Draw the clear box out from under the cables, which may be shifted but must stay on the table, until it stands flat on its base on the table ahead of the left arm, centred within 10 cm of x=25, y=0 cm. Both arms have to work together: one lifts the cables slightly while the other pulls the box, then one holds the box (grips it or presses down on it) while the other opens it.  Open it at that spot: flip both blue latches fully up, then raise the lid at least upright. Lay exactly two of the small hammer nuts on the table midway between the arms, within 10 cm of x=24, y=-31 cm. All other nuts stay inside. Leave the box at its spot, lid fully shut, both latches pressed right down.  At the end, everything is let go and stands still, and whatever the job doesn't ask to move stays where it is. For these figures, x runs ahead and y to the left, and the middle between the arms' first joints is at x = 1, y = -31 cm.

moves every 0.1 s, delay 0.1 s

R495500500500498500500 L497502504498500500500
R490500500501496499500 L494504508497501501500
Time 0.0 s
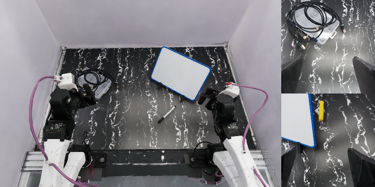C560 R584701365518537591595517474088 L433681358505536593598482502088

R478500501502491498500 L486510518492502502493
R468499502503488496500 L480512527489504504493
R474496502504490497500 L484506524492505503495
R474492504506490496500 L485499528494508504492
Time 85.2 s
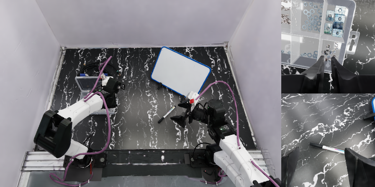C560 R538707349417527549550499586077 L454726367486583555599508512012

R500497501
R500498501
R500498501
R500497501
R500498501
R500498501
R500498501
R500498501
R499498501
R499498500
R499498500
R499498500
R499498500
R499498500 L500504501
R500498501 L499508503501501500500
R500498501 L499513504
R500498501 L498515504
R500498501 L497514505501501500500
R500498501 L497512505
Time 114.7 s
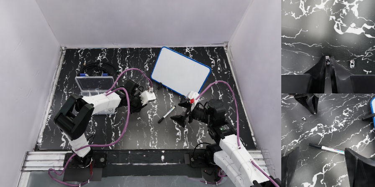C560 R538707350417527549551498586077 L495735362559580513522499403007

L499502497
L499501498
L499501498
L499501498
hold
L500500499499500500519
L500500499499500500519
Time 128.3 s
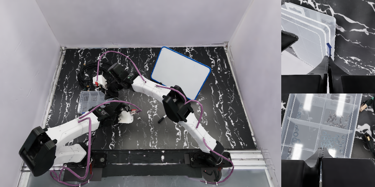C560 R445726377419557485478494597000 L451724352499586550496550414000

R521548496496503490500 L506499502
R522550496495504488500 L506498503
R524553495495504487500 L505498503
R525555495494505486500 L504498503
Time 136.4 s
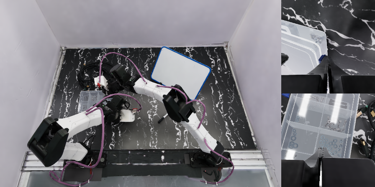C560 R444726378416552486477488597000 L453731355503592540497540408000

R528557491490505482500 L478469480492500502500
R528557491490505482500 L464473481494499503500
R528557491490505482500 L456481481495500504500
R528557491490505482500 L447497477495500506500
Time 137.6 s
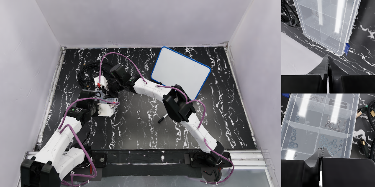C560 R444726378416552486477488597000 L427715358498583556500556417000

R528557490490505482500 L494525481491504499500
R527557490490505482500 L496524481491503498500
R527557490490505482500 L500526480491503497500
R528557491490505482500 L503528480490503497500
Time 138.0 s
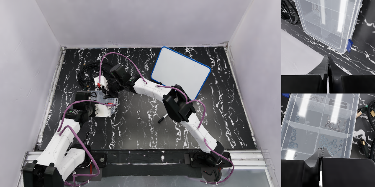C560 R444726378416552486477488597000 L424716358498582557498557418000

R528557491490505482500 L504532479489503497500
R528557491490505482500 L505530479489502497500
R527557490490505482500 L505527479489502497500
R527557490490505482500 L505524479489501496500
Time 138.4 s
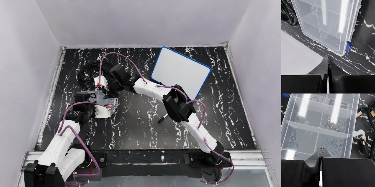C560 R444726378416552486477488597000 L423718358498581558497558419000

R528557491490505482500 L504523479489501496500
R528557491490505482500 L504524478488501496500
R528557491490505482500 L504524478488501497500
R527557490490505482500 L504522479489501497500
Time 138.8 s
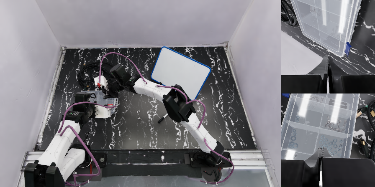C560 R444726378416552486477488597000 L423719358499582558497558418000

R528557491490505482500 L503518481490501498500
R528557491490505482500 L502512485492500499500
R528557491490505482500 L501507489495500499500
R527557490490505482500 L500503493497499500500
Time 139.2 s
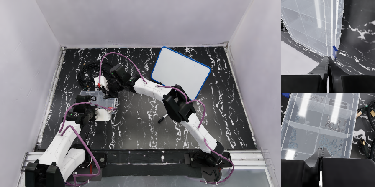C560 R444726378416552486477488597000 L424723354501586551497551414000

R527557490490505482500 L500501497
R528557490490505482500
R528557491490505482500
R528557491490505482500 L499499502
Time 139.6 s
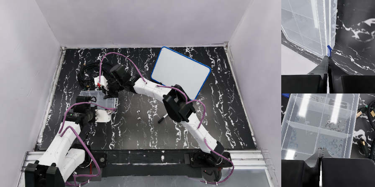C560 R444726378416552486477488597000 L424724353502587550499550413000

R528557491490505482500 L499499502
R527557490490505482500 L499499502
R527557490490505482500 L499499502
R527557490490505482500 L499499502
R528557491490505482500 L499499502
R528557491490505482500 L500499502
R528557491490505482500 L500498502
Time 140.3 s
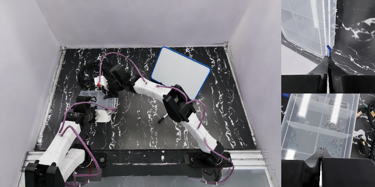C560 R444726378416552486477488597000 L424724353501587549499549413000

R528557491490505482500 L500498502
R528557491490505482500 L500498502
R528557490490505482500 L500499502
R527557490490505482500 L500498502
R527557490490505482500 L500501501500500500500
R528557491490505482500 L500503501499500500500
R528557491490505482500 L500508500496500500500
R528557491490505482500 L500510500495500499500
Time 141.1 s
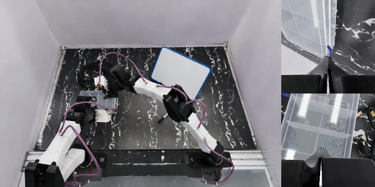C560 R444726378416552486477488597000 L424725353501587549498549413000

R527557490490505482500 L500509500496500499500
R527557490490505482500 L501508500497501499500
R528557490490505482500 L502508500496501499500
R528557491490505482500 L502508501497501498500
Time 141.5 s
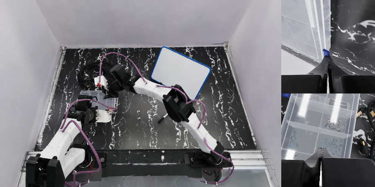C560 R444726378416552487477488597000 L424727352500590544498544410000

R528557491490505482500 L502509501496501498500
R528557491490505482500 L502508500497501498500
R528557490490505482500 L502506500497501498500
R527557490490505482500 L502504500
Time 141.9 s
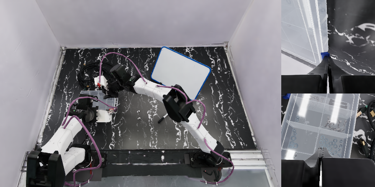C560 R444726378416552487477488597000 L424729353500591541498541409000

R527557490490505482500 L502502499
R528557490490505482500 L502501500
R528557491490505482500
R528557491490505482500
R528557491490505482500
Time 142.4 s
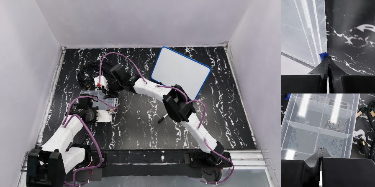C560 R444726378416552487477488597000 L424730353500592540498540408000

R528557490490505482500
R527557490490505482500
R528557490490505482500
R528557490490505482500
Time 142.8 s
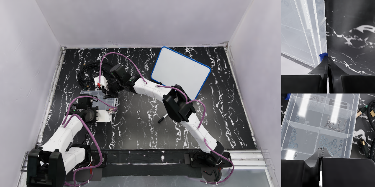C560 R444726378416552487477488597000 L424730353501592540498540408000

R528557491490505482500
R528557491490505482500
R528557491490505482500
R528557490490505482500 L500501503
R527557490490505482500 L499503505
R527557490490505482500 L499503506
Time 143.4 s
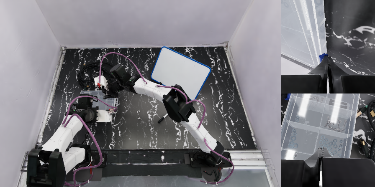C560 R444726378415552487477488597000 L425731352502592539498539408000

R528557490490505482500 L499501509
R528557491490505482500 L499500511504499500500
R528557491490505482500 L499499512504499501500
R528557491490505482500 L499497511505499501500
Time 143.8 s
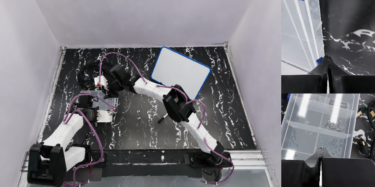C560 R444726378415552487477488597000 L425733353502593536498536407000

R527557490490505482500 L499496510505499501500
R527557490490505482500 L499495509505499501500
R528557490490505482500 L499495509505499501500
R528557491490505482500 L499495509505499501500
R528557491490505482500 L499495509505499501500
R528557490490505482500 L499495508505499501500
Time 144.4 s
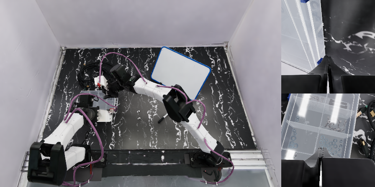C560 R444726378415552487477488597000 L425733354502593537498537407000

R528557490490505482500 L498496506504500501500
R528557490490505482500 L498497505503500501500
R528557490490505482500 L499497505
R528557490490505482500 L500497504
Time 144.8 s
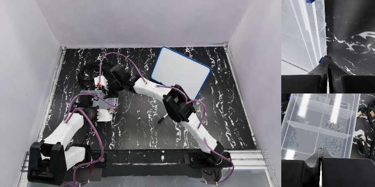C560 R444726378415552487477487597000 L425733354502592539498539408000

R528557490490505482500 L500498503
R528557490490505482500 L500498502
R528557490490505482500
R528557490490505482500
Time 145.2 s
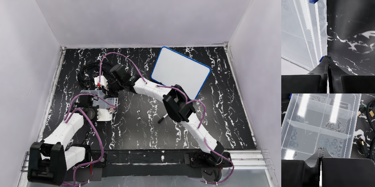C560 R443726378415552487477487597000 L424732355501592540498540408000

R528557489490505482500
R528557489490505482500 L501500498499500499500
R528557489489505482500 L501502495498500499500
R528557489489505482500 L501504488495500499500
R528557489489505482500 L501506482492500499500
R528557489489505481500 L504504480492500499514
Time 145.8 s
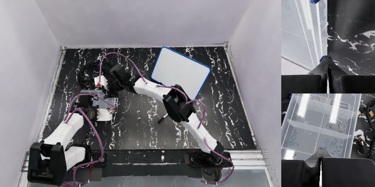C560 R443726378415551487478487597000 L424732355501592540498540408000

R528557489489505482500 L507503478492500500507
R527552490489505482500 L516497476495500500512
R526547490489505482500 L523489479499500500500
R523532492489505482500 L530481475501498500520
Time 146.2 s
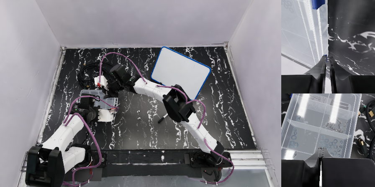C560 R443726378415551487478487597000 L428729354503590543495543410009

R520518494489505482500 L532477474503496500515
R517503496490504482500 L527478472501493501511
R514489498491504485500 L519480473500491503500
R517481499494505489514 L504489476497488504513
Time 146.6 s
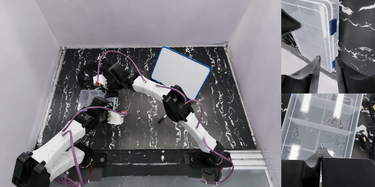C560 R445726378420558486478494597000 L444720353511583555490556418026

R521473499496506494510 L494496479495488506513
R529465499498508499533 L485503481493489507509
R535457500500510502522 L482507483492491508500
R536453502501511504517 L483508484491493508500
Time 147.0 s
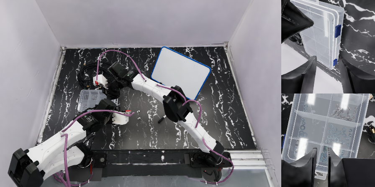C560 R452726374426565483480504598032 L448716351510580559497560420039

R529449511503511507500 L485508485491495507500
R519447516506510510500 L486508485491496507500
R514450514506509510500 L486508485491497507500
R511454511506508510500 L487508485491497507500
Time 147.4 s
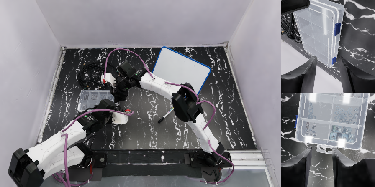C560 R461721374426566487488506599033 L447716351508580559498559419039

R508456510506507510500 L488508486492498507500
R507457511506506509500 L489507488493499506500
R504460512506506509500 L491506490495500505500
R505460512506505508527 L494504493496500503500
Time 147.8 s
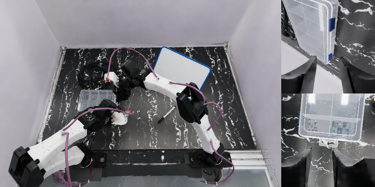C560 R463719374424564490491505599033 L445717348503584555497555416039

R506461510506505508527 L496502496
R508460510506506508520 L498501499
R507460510506506508500
R504460510506505508500 L502499501
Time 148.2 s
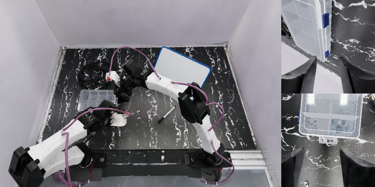C560 R465718374424564491492505600060 L444718347501585553496553415039

R501462511506504508500 L502499501
R501465510506504507500 L502499501
R501466510505504507500 L502499501
R501466510505504507500 L502499501
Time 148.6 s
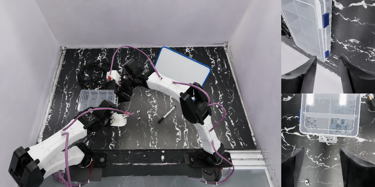C560 R466717374423564492493505600060 L444717347501585553496553415039

R501468509505503507500
R500475507505502506500
R499487503503501503500
hold
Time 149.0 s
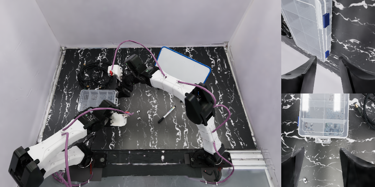C560 R466707377419558497496499600060 L444717347501585553496553415039

R500509498
R500510498
R500510498
R500508498
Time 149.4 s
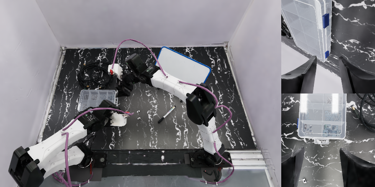C560 R466706377418558498497498600060 L444717347502585553496553415039

R500508498
R500508498
R500508498
R500508498
R500507499
R500506499
R501503499
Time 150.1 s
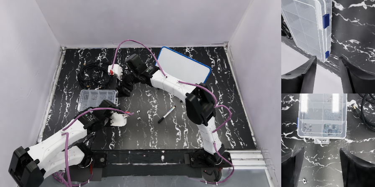C560 R466708377419559498497499600060 L444717347502585553496553415039

hold
R500498500
R500498500
R500497500
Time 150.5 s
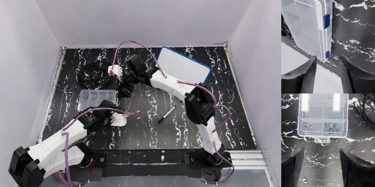C560 R466709377419559497497500600060 L444717347502585553496553415039

R500498500
R500498500
R500498500
R500498500
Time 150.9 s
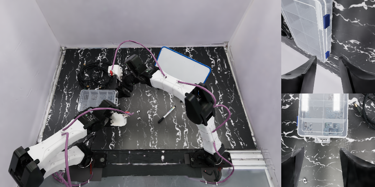C560 R466709377419559497497500600060 L444717347502585553496553415039

R500498500
R500498500
hold
R500498500
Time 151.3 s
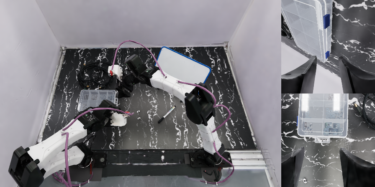C560 R466709377419559497497500600060 L444717347502585553496553415039

R500498500
R500498500
R500498500
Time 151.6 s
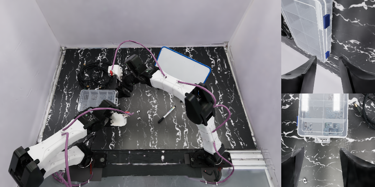C560 R466709377419559497497500600060 L444717347502585553496553415039

done
